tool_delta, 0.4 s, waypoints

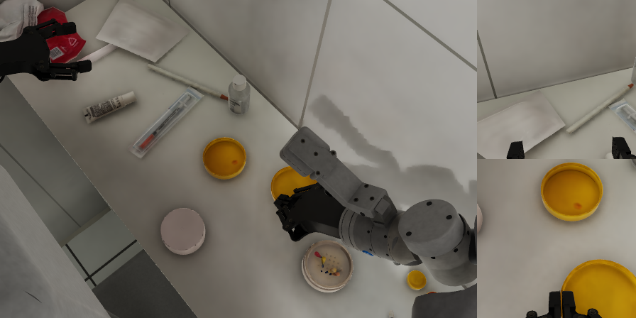R 63 654 240, -55 71 44, 62 -1 79, 2. L -250 596 473, 88 26 41, 42 0 -91, 72. Camera 699, 0 90 43, 100 0 0

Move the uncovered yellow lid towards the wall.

R493515521498500502498
